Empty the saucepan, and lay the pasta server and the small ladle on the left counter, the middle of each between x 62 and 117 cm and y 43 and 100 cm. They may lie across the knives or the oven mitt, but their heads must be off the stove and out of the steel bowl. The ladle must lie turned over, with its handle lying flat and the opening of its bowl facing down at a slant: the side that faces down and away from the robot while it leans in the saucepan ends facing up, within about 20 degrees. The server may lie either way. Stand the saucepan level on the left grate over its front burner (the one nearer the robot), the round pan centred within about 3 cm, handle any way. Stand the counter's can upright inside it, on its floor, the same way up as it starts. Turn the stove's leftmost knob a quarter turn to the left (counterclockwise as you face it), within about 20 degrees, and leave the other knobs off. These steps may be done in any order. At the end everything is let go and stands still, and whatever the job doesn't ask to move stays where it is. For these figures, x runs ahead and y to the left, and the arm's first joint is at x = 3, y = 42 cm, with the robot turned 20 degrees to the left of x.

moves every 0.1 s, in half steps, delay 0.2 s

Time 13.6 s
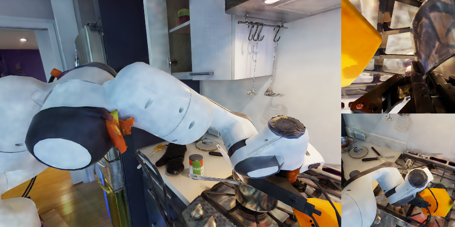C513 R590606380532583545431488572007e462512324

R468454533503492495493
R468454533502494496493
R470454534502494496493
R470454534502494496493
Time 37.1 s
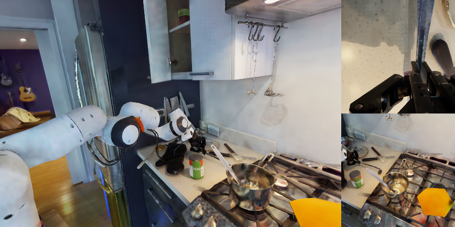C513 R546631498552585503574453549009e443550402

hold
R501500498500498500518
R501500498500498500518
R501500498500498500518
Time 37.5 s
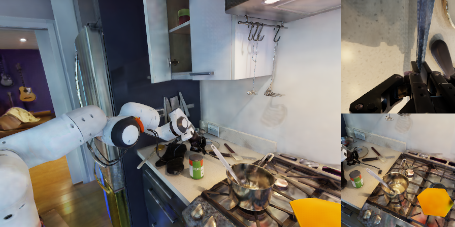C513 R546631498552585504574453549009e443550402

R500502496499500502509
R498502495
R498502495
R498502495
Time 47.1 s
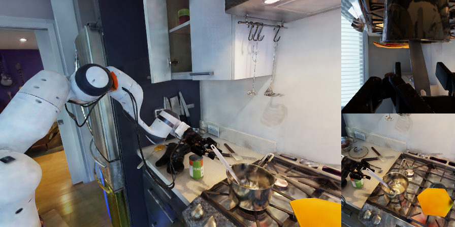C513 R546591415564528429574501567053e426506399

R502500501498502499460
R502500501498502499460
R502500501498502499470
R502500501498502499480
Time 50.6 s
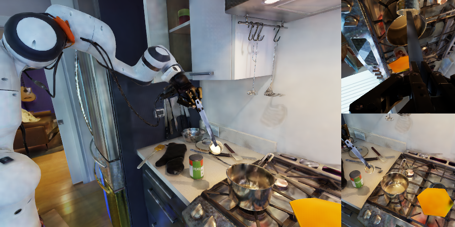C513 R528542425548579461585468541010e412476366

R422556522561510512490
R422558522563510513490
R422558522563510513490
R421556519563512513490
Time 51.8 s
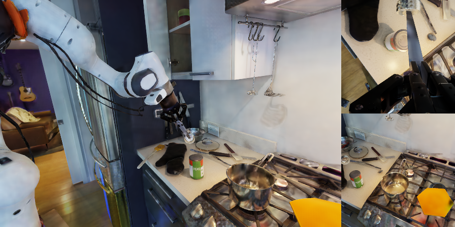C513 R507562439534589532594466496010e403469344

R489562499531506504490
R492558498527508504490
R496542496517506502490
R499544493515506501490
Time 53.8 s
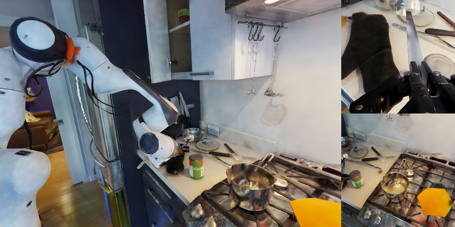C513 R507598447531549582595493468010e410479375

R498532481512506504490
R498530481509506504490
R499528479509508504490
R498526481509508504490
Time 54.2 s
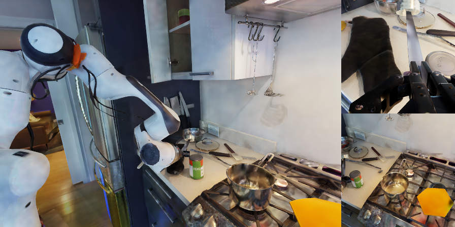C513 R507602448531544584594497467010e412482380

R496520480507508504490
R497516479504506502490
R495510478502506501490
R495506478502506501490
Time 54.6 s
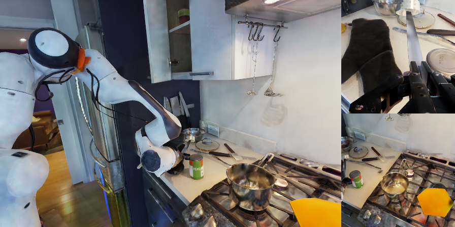C513 R507604448531541586594499466010e414484382

R496506480502506501490
R495506479502506501490
R494504481
R495502487
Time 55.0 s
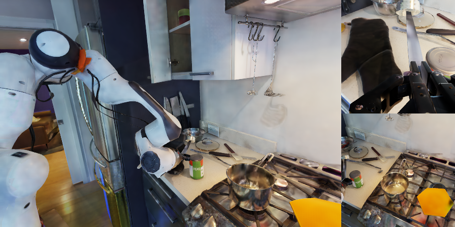C513 R507605447532541586594499466010e414485383

R497498492
R499494497
R497492501
R497492501
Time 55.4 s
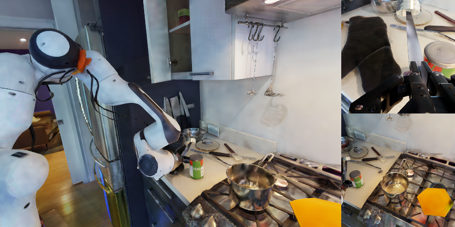C513 R507606445533541585593500464010e414485382

R497494501
R497496501
hold
hold
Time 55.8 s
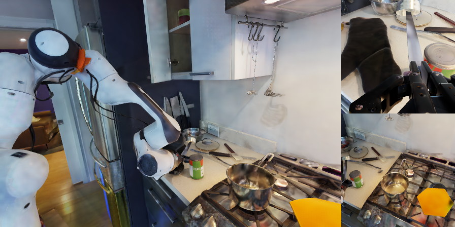C513 R507605445533540585593500464010e414484382

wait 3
R500510500
R500520500
R503544499
R505568498
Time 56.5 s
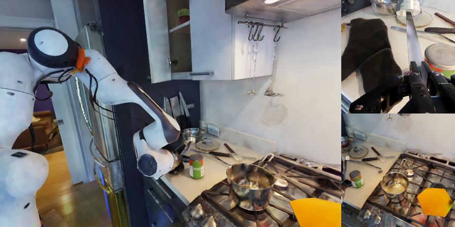C513 R506605445533540585593500464010e414484382

R507594499
R507608499
R511602501
R514592503
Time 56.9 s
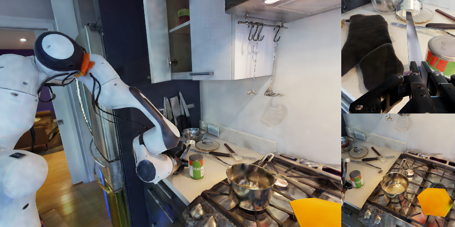C513 R505612445534540585593500463010e416487385

R519578507
R520566510
R518558509
R516546508
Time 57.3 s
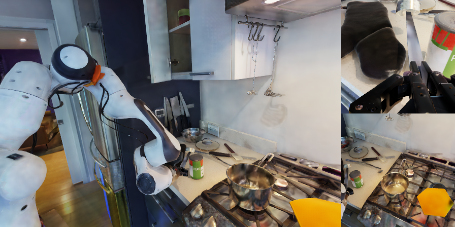C513 R504623444534540585593500463010e419494392

R515540505
R515538505
R515536505
R515538505
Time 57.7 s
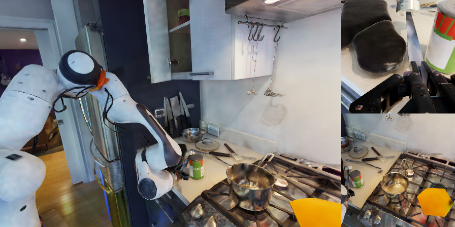C513 R505627445534541585593500463010e421498395

R513534504
R513532504
R513530504
R513526506e519526512
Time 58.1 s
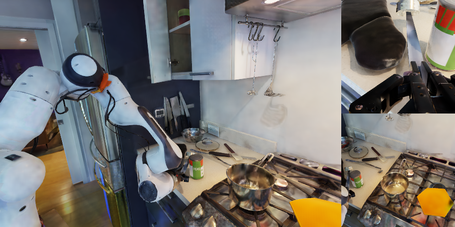C513 R505630445534541585593500463010e422500396

R513524506e518522509
R513520504
R513518502
R512518504
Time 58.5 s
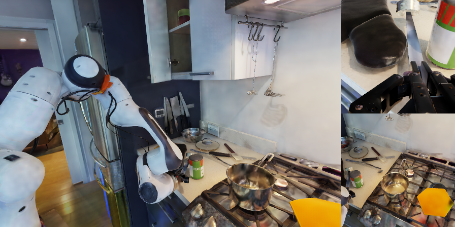C513 R505631445534540585593500463010e423501396

R509518504
R507518504
R505516503
R504510502
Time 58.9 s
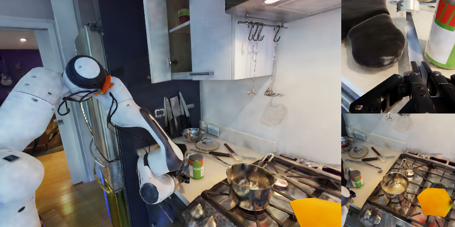C513 R506632445534540585593499463010e424502396

R502504501
hold
R500496500
R500494500
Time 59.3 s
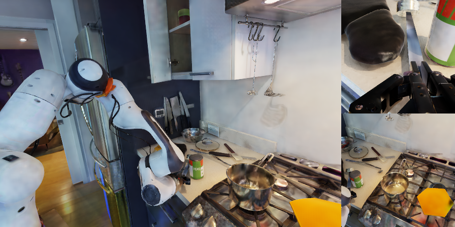C513 R507634445533541585593499464010e425504397

R500494500
R501494498
R500494500
R500494500
R500494500
R500494500
R498496499
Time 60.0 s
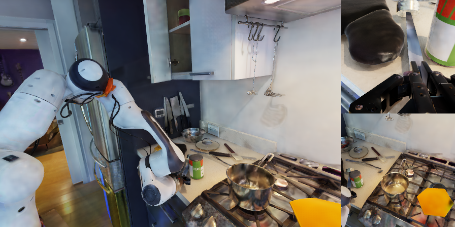C513 R507634445533541585593500464010e425504398

R498496499
R499496497
hold
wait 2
R497500496
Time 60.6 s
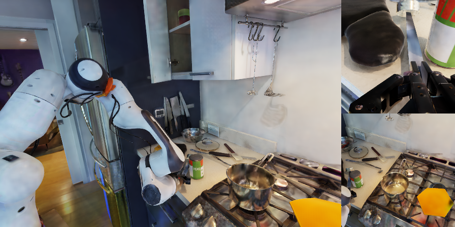C513 R507633446533540585593500464010e425504397

R497500496
R497500496500500500532
R497500496500500500532
R499500497500500500530
R498502499500500500521
R498502499500500500512
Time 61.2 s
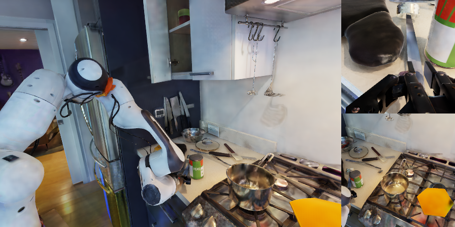C513 R507633445533540585593500464025e425503397

hold
hold
hold
hold
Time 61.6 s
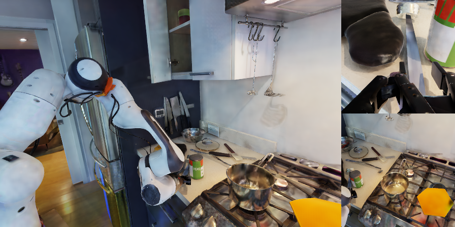C513 R507633445533540585593500464041e424503397

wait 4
R498490499
R497480496497500501500
R498448495491500505500
R497420492484500505500
R500392496471500513513
R499372502463500515513
R503364508457500519523
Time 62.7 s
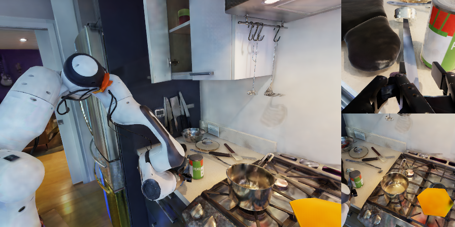C513 R508628444533544584593500463043e422498394

R511366514453502519513
R527386518448502519521
R540406522447504516512e477470466
R558438526446504516514
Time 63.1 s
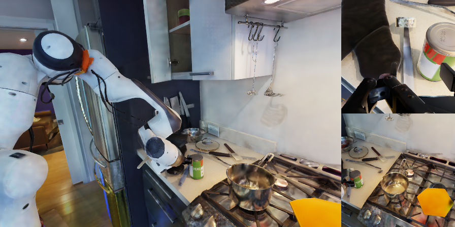C513 R508610445526563573593502464065e414485383

R568464529446506514507
R559486525461506507505
R562500524462506506504
R560510523464504505500
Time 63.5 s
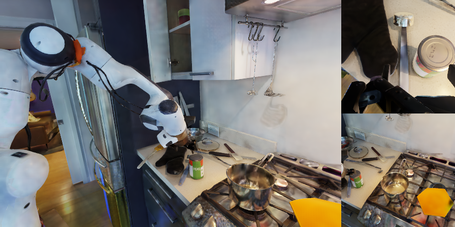C513 R513599448518581555593504464081e412482379

R560510523464504505500
R555508525470502503500
R548508524472502502500
R542510523474500503500
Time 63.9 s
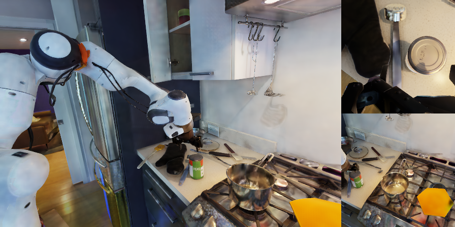C513 R518600449514590542592504462085e413486384

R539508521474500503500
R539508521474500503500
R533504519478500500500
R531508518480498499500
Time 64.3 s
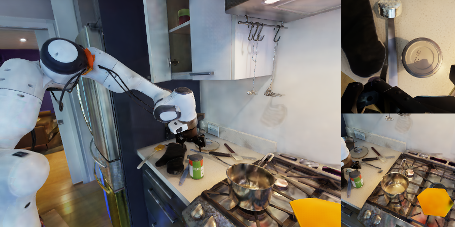C513 R521601451510594533592504461085e414490390

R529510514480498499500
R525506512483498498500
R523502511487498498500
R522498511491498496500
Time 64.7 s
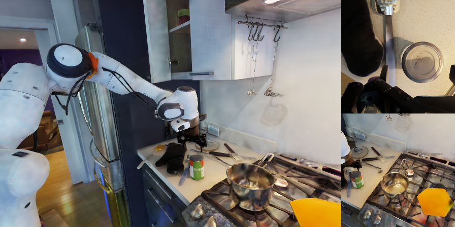C513 R523603451508596527592503460085e415494394

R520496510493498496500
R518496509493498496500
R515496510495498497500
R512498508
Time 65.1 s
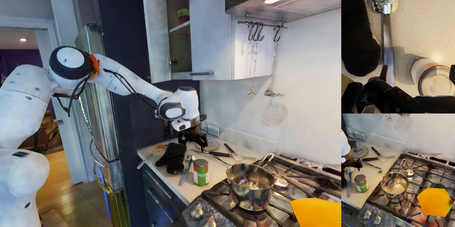C513 R524603452509597524592502460085e415496395

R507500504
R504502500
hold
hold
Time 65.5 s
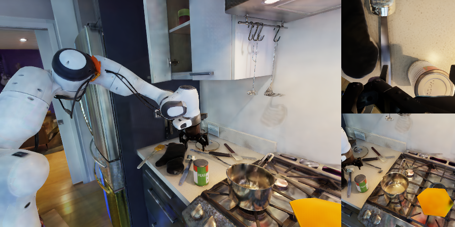C513 R525603453509597522592500461085e416497397

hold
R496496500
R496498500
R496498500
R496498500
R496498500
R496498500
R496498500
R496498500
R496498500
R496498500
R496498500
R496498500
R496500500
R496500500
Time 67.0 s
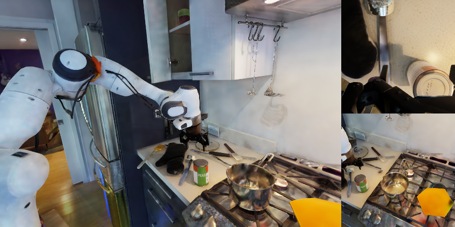C513 R526603453510597522592500461085e416498397

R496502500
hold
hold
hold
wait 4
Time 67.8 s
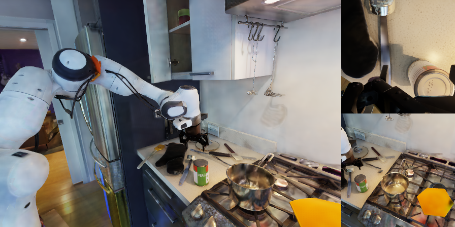C513 R525603453509597522592500461085e416497396

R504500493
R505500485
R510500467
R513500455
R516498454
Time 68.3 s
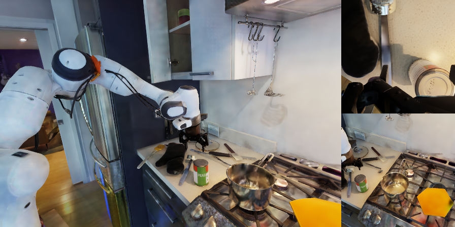C513 R525603452509597522592501461085e416497396

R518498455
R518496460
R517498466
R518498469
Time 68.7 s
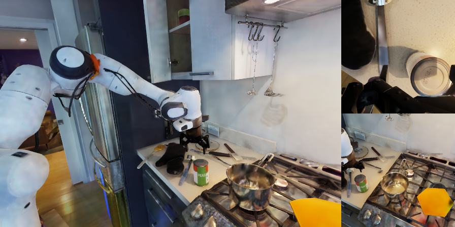C513 R525604447508597522592502461085e416495394

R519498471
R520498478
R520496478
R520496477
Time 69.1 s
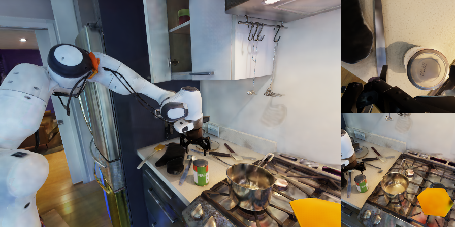C513 R525604443507597522592502461085e416494393

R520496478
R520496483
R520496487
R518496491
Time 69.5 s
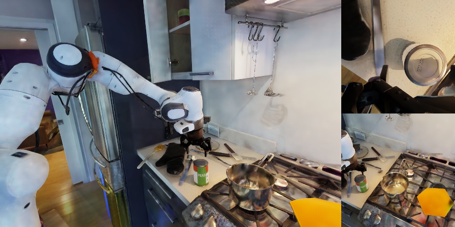C513 R526604441507597522592502461085e416494393

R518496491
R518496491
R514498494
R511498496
